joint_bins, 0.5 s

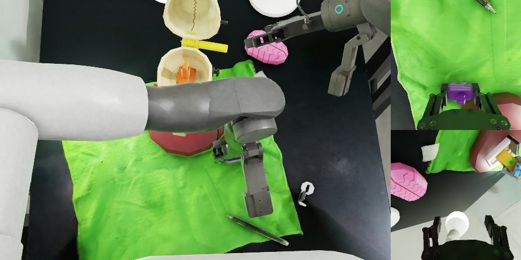R joints 76 39 -100 -62 -91 -35 -38, 533 -117 128, 15 73 -67, -62 60 51, 71. L joints -79 -1 116 -79 5 3 -64, 325 -63 22, 0 0 -100, -18 98 0, 39. Camera 105 19 891, 30 -1 -95, -3 -100 0

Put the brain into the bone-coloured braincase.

126 120 128 133 98 135 133 253 127 128 129 128 127 128 129 0
